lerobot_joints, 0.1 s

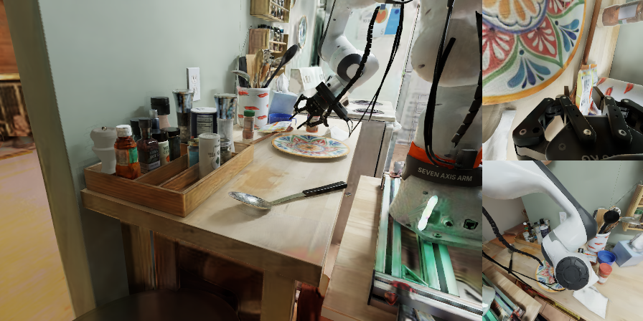R joints -29 23 -27 -127 86 130 -45, 422 -406 60, 69 15 -71, 70 12 71, 44. Camera 109 649 293, 43 -83 -35, -88 -47 3
{"j1.pos": -28.6, "j2.pos": 22.9, "j3.pos": -27.4, "j4.pos": -127.4, "j5.pos": 86.2, "j6.pos": 129.5, "j7.pos": -45.3, "grip.pos": 50}

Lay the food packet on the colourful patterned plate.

{"j1.pos": -29.0, "j2.pos": 23.4, "j3.pos": -26.9, "j4.pos": -128.2, "j5.pos": 90.4, "j6.pos": 130.4, "j7.pos": -48.1, "grip.pos": 50}
